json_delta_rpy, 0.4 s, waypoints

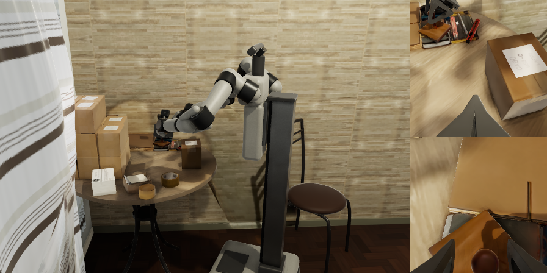R 685 -245 83, 60 37 -71, 53 -85 1, 45. L 484 60 226, 14 -87 -47, -99 -17 1, 0. Base. Camera -341 1728 883, 33 -88 -34, -94 -35 0

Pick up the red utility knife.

{"right": {"position": {"x": -11.6, "y": 9.1, "z": 16.7}, "rotation": {"roll": 0.9, "pitch": 0.2, "yaw": 1.2}}, "left": {"position": {"x": 0.0, "y": 0.1, "z": -0.3}}, "base": {"forward": -0.1, "left": 0.0, "turn_left": 0.0}}
